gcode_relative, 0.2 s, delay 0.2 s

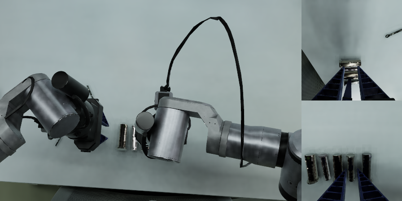R 322 4 22, 15 8 -99, 0 -100 -8, 25. L 328 141 64, 1 -24 -97, 100 0 1, 31. Camera 141 14 1122, 25 2 -97, 6 -100 0

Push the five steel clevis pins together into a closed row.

T1 G91 G1 X1.0 Y-10.7 Z4.2 A3.5 B4.1 C-16.7 S24.9
T2 G91 G1 X-0.2 Y-0.8 Z-0.5
